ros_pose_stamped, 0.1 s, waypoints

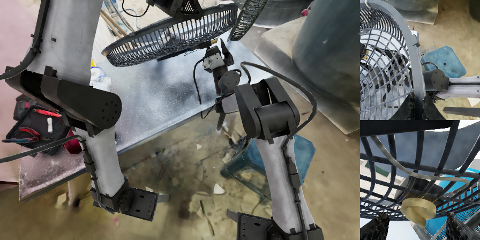R 592 13 135, 87 31 39, 10 -87 48, 52. L 446 58 334, 32 -69 -64, -78 -58 23, 8. Camera 57 -2 557, 42 18 -89, 20 -97 -10
right_pose: {position: {x: 0.5917, y: 0.0128, z: 0.1352}, orientation: {x: 0.501, y: 0.237, z: 0.828, w: 0.085}}
right_gripper: {position: 0.0523}
left_pose: {position: {x: 0.4465, y: 0.0581, z: 0.3339}, orientation: {x: 0.829, y: -0.367, z: 0.316, w: 0.279}}
left_gripper: {position: 0.0082}

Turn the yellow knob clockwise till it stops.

right_pose: {position: {x: 0.5927, y: 0.0151, z: 0.1416}, orientation: {x: 0.497, y: 0.233, z: 0.832, w: 0.082}}
right_gripper: {position: 0.0474}
left_pose: {position: {x: 0.4533, y: 0.0563, z: 0.3373}, orientation: {x: 0.824, y: -0.370, z: 0.329, w: 0.276}}
left_gripper: {position: 0.0000}
